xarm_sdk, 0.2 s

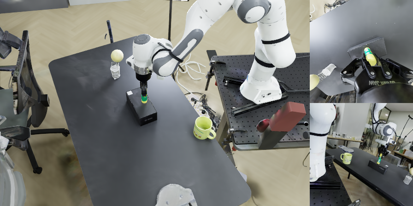R 611 25 155, 1 0 -100, 2 100 0, 32. Camera 621 921 1206, -5 -61 -79, -100 7 0
arm.set_servo_cartesian([611.2, 25.3, 155.0, -179.9, 0.4, 178.9])
arm.set_gripper_position(321)

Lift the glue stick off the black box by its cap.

arm.set_servo_cartesian([609.4, 24.2, 156.4, -180.0, 0.1, 179.4])
arm.set_gripper_position(0)
